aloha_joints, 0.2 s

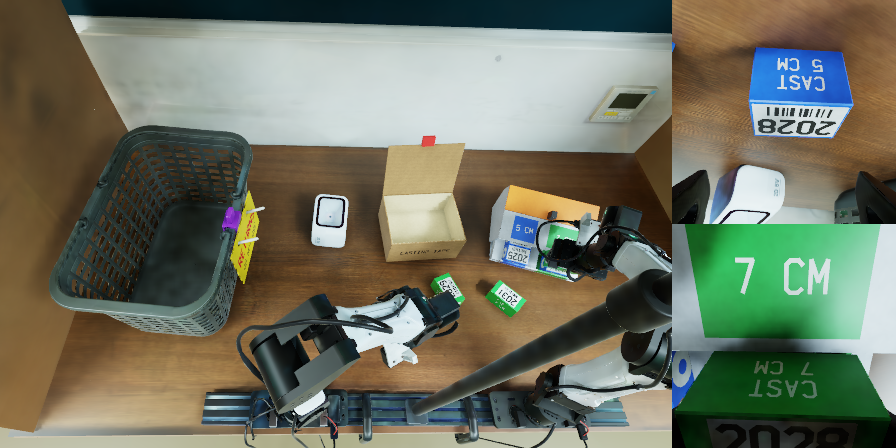R joints -25 90 53 -30 -3 -6, 324 -385 92, 39 -11 -92, -27 -96 0, 78. L joints -62 85 47 -54 -33 88, 187 103 90, 46 28 -84, -52 85 0, 75. Camera -119 211 940, 54 -3 -84, 0 -100 4
[-1.082, 1.478, 0.816, -0.941, -0.576, 1.529, 0.76, -0.432, 1.571, 0.926, -0.526, -0.059, -0.105, 0.78]

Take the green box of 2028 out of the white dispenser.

[-1.082, 1.478, 0.816, -0.941, -0.576, 1.529, 0.76, -0.490, 1.602, 0.962, -0.610, -0.067, -0.169, 0.72]
